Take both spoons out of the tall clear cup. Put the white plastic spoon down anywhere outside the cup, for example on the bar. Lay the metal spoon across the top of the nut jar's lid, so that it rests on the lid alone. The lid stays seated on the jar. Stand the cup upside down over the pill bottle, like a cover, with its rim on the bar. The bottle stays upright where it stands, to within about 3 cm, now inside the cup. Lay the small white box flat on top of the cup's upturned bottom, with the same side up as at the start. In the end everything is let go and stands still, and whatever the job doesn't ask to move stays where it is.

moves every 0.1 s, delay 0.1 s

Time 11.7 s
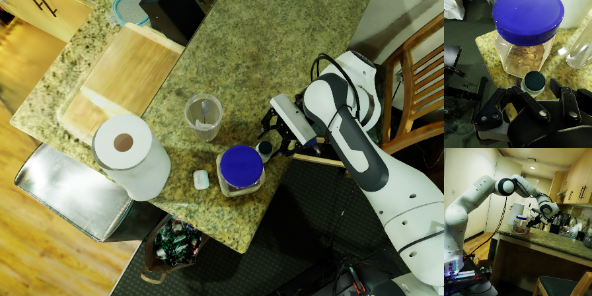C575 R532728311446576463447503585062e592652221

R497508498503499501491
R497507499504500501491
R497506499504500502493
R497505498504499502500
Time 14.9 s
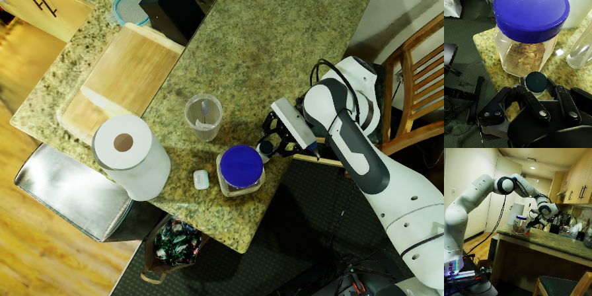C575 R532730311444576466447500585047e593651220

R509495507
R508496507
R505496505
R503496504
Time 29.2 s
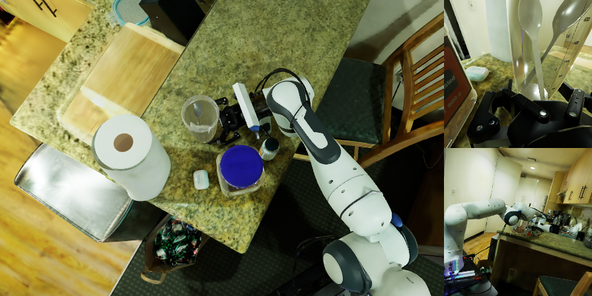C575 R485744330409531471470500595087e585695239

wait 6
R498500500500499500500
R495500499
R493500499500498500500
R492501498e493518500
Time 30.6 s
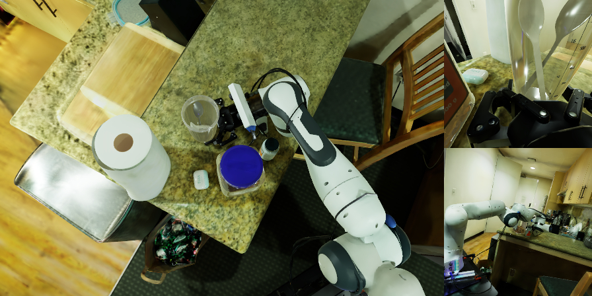C575 R482744329410530469468500595087e583699239

Re499509500
Re499509500
Re499509500
Re499508500
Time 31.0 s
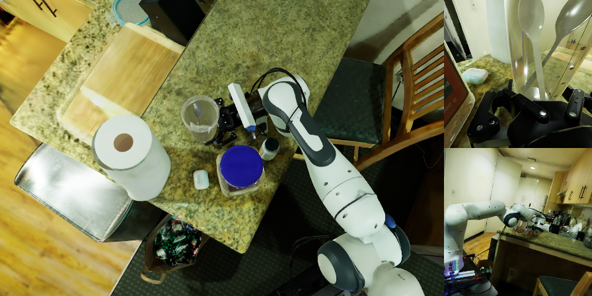C575 R482744329410531469468500595087e583699239

Re499508500
Re499508500
R499499501500500500460e499508500
R499499501500500500460e500508500
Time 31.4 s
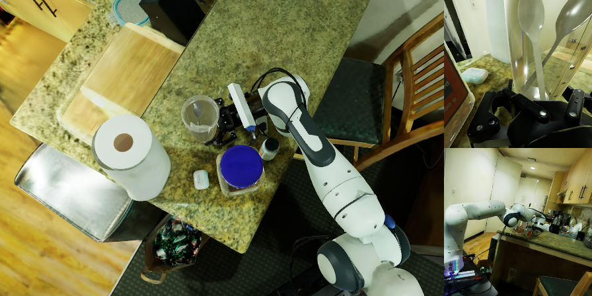C575 R482744329410531469468500595085e582700239

R499499500500500500460
R500500500500500500460
R500500500500499500460e500506500
R500500500500499500460e500506500
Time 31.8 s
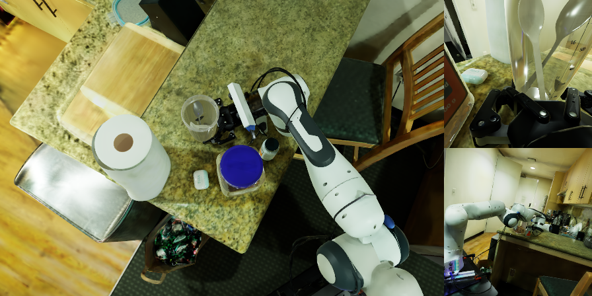C575 R482744329410531469468500595076e582700239

hold
hold
hold
R502500500
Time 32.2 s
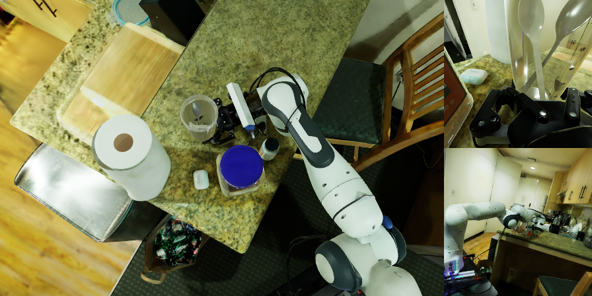C575 R481744329410531469467500594076e582702239

R502500500
R502500500
hold
hold
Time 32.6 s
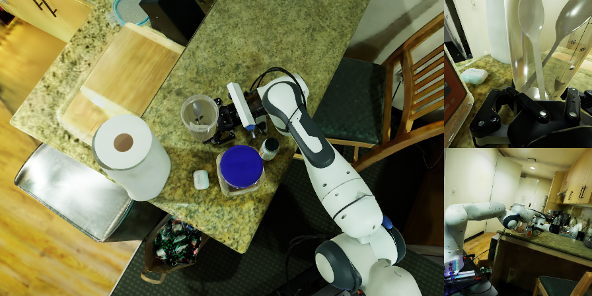C575 R481744329410531469467500594076e582703239

hold
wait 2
R510482505502502495490
R521464511503504490490
R538454517506506483490
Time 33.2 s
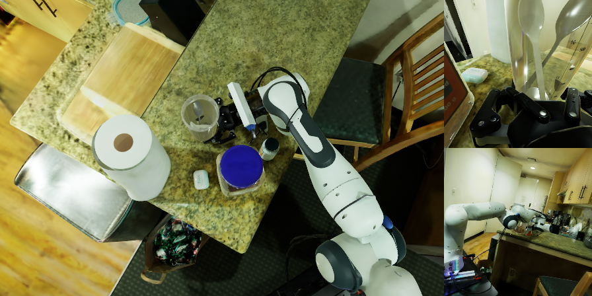C575 R482743330411532469467500594076e583701239

R551449520508508477490
R555457519508508476490
R555468515507509477490
R549479512506508481490
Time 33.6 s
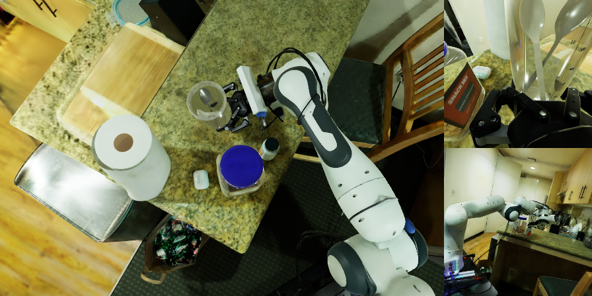C575 R495730336417551476471499596076e586688238

R547489511506508482490
R547494512507508482490
R546495512507508483490
R546495513507508483490
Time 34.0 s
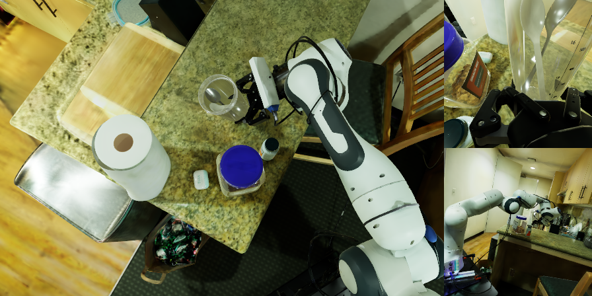C575 R510727340427566483477499597076e588677235

R546495513507508483490
R546496513508508483490
R547496513508507483490
R547496512508507483490
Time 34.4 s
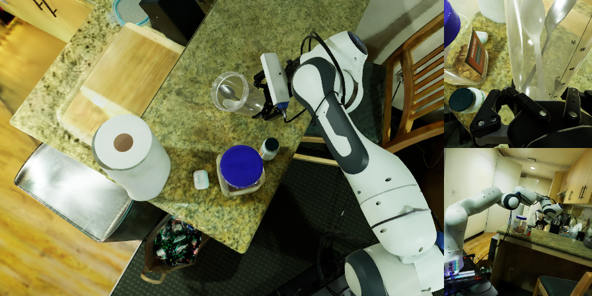C575 R524728345439579491482497598076e589671233

R547496512508507483490
R547495513508507483490
R548495513508507483490
R547494513508507484490
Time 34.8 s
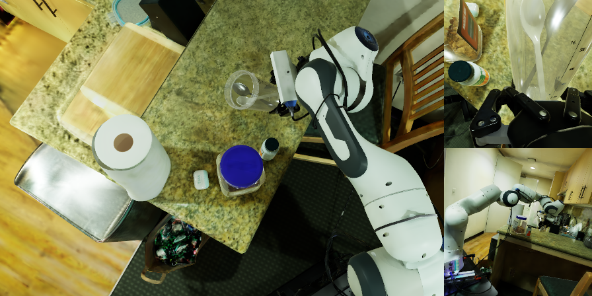C575 R538729349454589499486494599076e589668232

R547494513508507484490
R548494513509506484490
R547494512509506484490
R548494512509506484490
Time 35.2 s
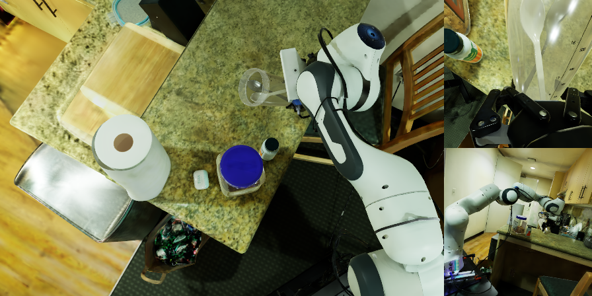C575 R553730354471595506490491599076e589666231

R548493511508506484490
R546493511508506485490
R544493510508505482490
R541494509509504479490
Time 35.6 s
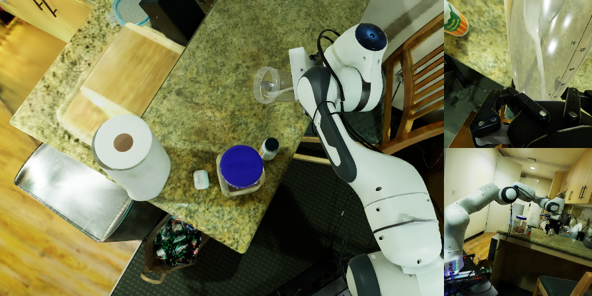C575 R567731358489598513494486599076e588665230

R531495507508503476490
R522497505508502475490
R513498503507500474490
R508500504507499474490
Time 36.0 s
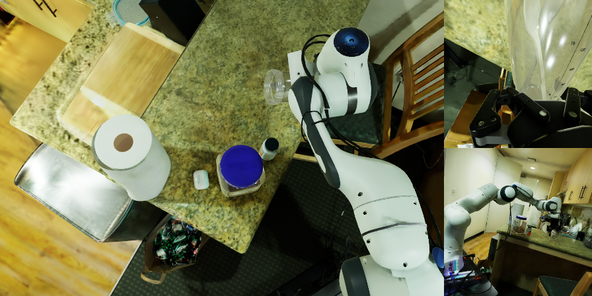C575 R576731359514597518493483598076e583665228

R506500504507499474490
R506500505507499474490
R506493505506499476490
R506487506506498479490
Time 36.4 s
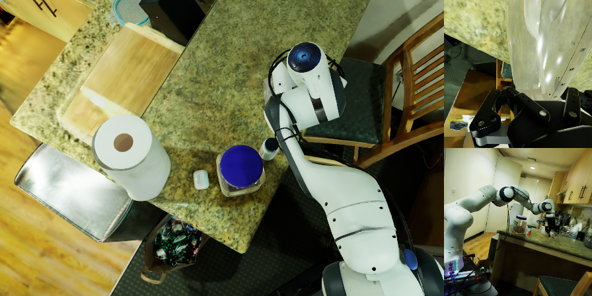C575 R577733359539590521489482598076e575669227

R506479506505498481490
R506474505504499483490
R508469504503499482490
R510466504503499480490
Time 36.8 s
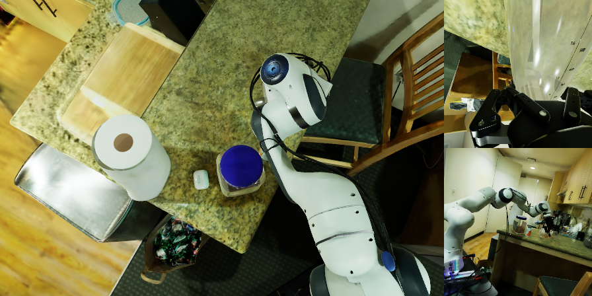C575 R578731360555580525484481597076e570672226

R518466505503499478490
R526467506503499477490
R533471506503499479490
R536475506502499482490
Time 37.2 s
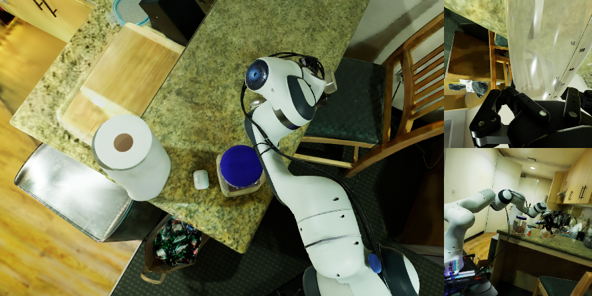C575 R583723361570566527480482596076e568676227

R534478505501500486490
R530482503500499490490
R526486502500499492490
R522488501500498495490
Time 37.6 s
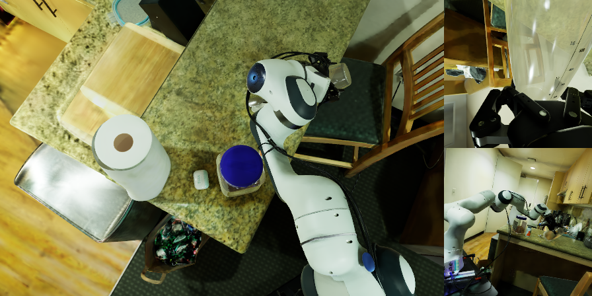C575 R592719362579555527479483596076e567678227

R518490501499498496490e502487495
R515491501499498497490e502487495
R514492501499497498490
R513494501
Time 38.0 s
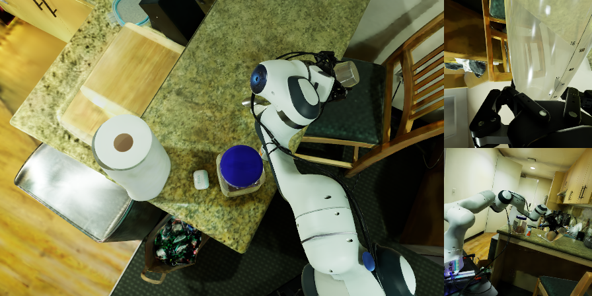C575 R596717362583550527479484596076e567678227

R513495501499497501490
R512494500499498501490
R509494500499498502490
R507494500499497502490
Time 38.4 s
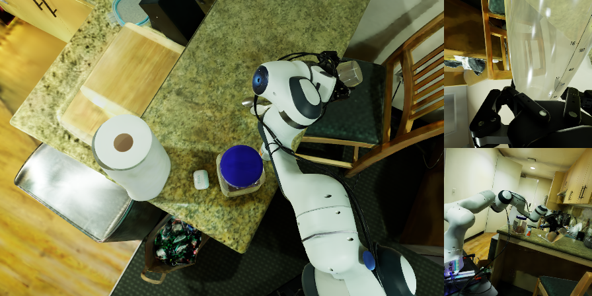C575 R599717363584548527478484596076e567677227

R506494500499497502490
R505494499498497502490
R505494499498497503490
R505495497498498502490
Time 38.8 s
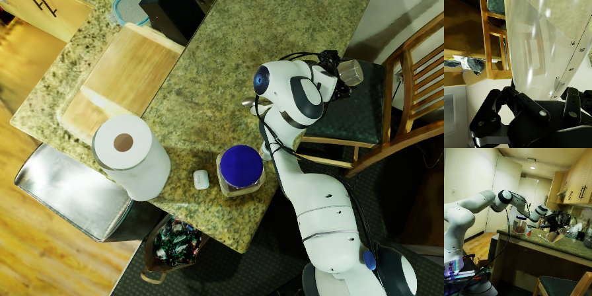C575 R599716364583548528477483596076e568677227

R504497496497499502490
R502501495497499501490
R500504497
R498505498
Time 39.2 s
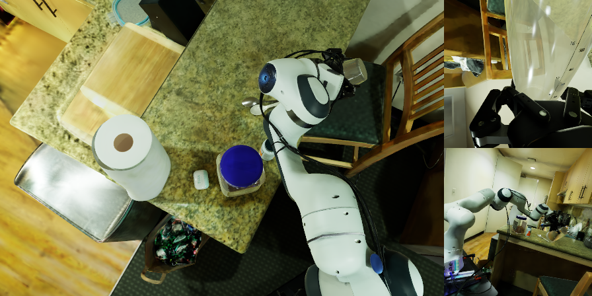C575 R600714363582550528477483596076e568674226

R499504500
hold
R501499502
R501498502
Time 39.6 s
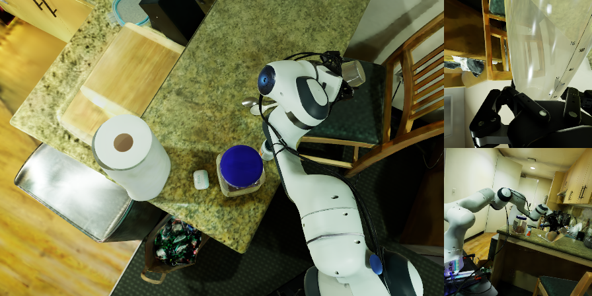C575 R600716362582550528476485596076e568673226

R501498502
R501498502
R501498502
R501498502
R501498502
R501498502
R501498502
R501498502
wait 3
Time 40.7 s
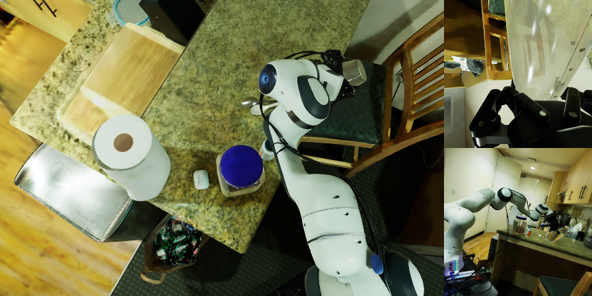C575 R600715363582550528476484596076e568673226

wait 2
R499495500501496507490
R498488501503493514490
R499482499504490521490
R500479493503489526490
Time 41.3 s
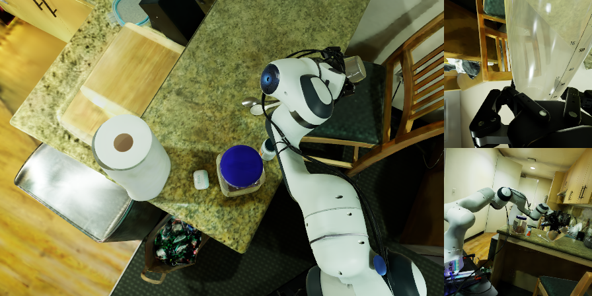C575 R600713366578552534473480594076e569670225

R497481486502488530490
R493486482501487532490
R487490480501486532490
R484492478501486532490
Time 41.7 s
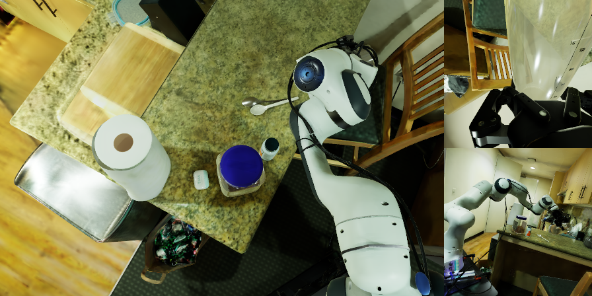C575 R602703368561565546467468589076e575657219

R481493477502486532490
R480492477502486531490
R478491476503486531490
R478489476503486531490
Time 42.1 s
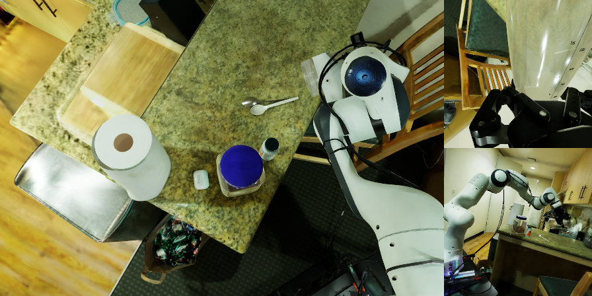C575 R599698366536575555466456583076e585645211

R477488475503486530490
R478487475503486530490
R478487475504487529490
R478486476504487529490
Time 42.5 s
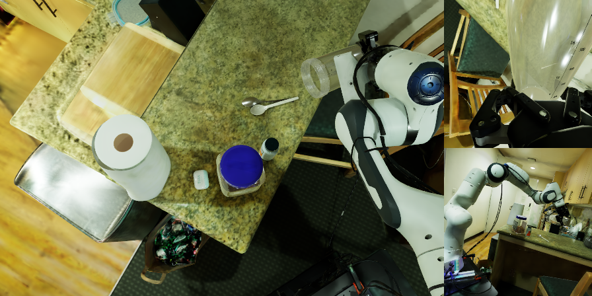C575 R595692364506578562468443576076e593639206

R478486476504487528490
R479486477505487527490
R479486477505488525490
R480487477505488524490
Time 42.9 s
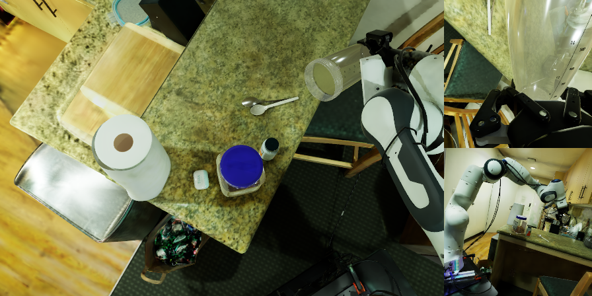C575 R591686361477572565474431567076e600635201

R478488476505488523490
R477489475506488522490
R477489474507488520490
R477490474507488519490
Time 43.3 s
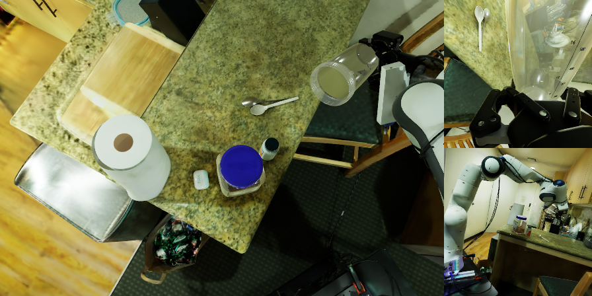C575 R587681358456559567481420558076e603633198

R477492473508488517490
R477493473510488515490
R477496472512489512490
R476497472514489510490
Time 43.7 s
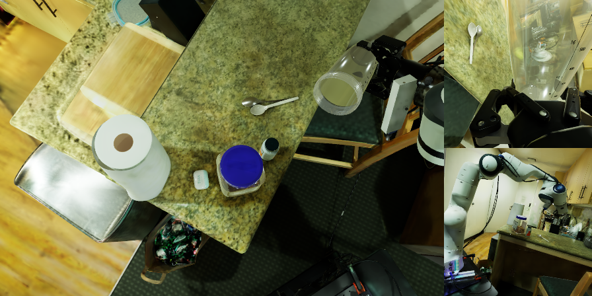C575 R582677355441545567485412545076e605632196

R475500471517491506490
R475503470520492503490
R475505469522493501490
R475506467522493499490
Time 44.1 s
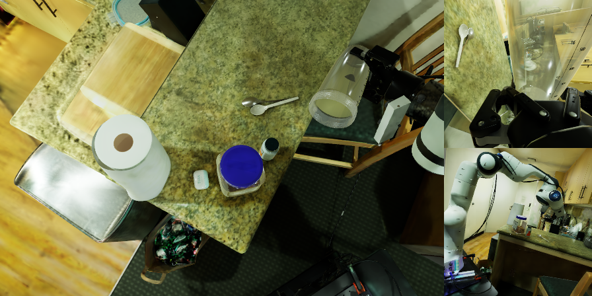C575 R576676351434529569483405524076e605631193

R476505467523494499490
R477504468523494498490
R477504468524494498490
R477504469524494498490
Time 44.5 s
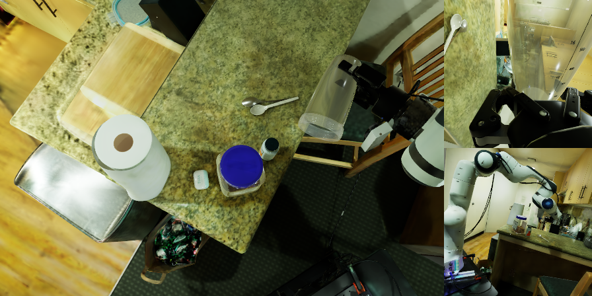C575 R569677346430515569476403497076e605630190

R477504470524495498490
R477504470524495498490
R476504470524495498490
R476503471524495498490
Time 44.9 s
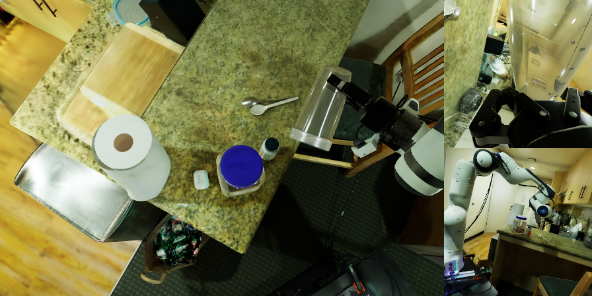C575 R563677341426502567470410469076e605629189

R477503472524495498490
R477503473524495498490
R477504474524495499490
R477505476523495499490
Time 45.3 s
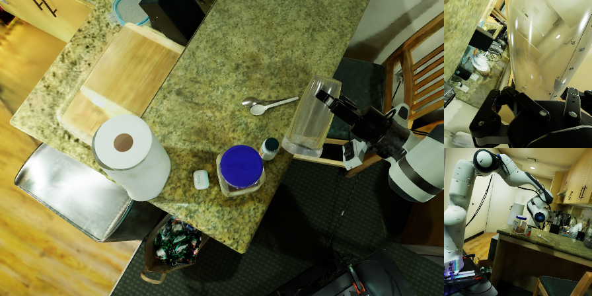C575 R556677335421490560467424444076e605629189

R477506478523495499490
R477506479524495498490
R478506480524495498490
R478506480524495498490
